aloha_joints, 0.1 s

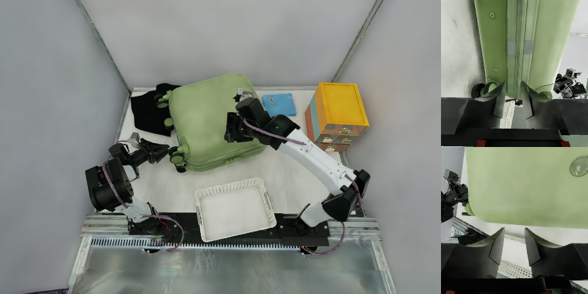R joints 45 87 93 -49 5 31, 277 -12 274, 56 47 -68, 33 -88 -33, 38. L joints 28 91 24 39 70 -62, 309 272 121, 70 -70 -15, 8 -12 99, 30. Camera -161 2 956, 49 3 -87, 1 -100 -3
[0.480, 1.587, 0.420, 0.688, 1.228, -1.075, 0.36, 0.782, 1.527, 1.620, -0.847, 0.080, 0.546, 0.45]

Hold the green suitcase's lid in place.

[0.458, 1.413, 0.599, 0.279, 1.161, -0.895, 0.35, 0.874, 1.359, 1.389, -0.650, 0.218, 0.799, 0.36]
